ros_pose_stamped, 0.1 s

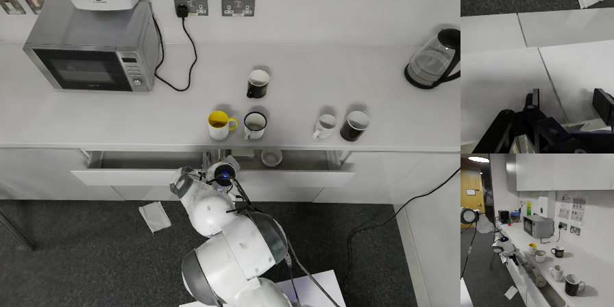R 611 87 -82, 38 10 -92, 21 96 19, 63. Camera 134 113 1073, 44 -10 -89, -21 -98 0
pose: {position: {x: 0.6109, y: 0.0866, z: -0.0821}, orientation: {x: 0.122, y: 0.972, z: 0.076, w: 0.188}}
gripper: {position: 0.0625}

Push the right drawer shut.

pose: {position: {x: 0.6858, y: 0.0700, z: -0.0898}, orientation: {x: 0.135, y: 0.952, z: 0.094, w: 0.259}}
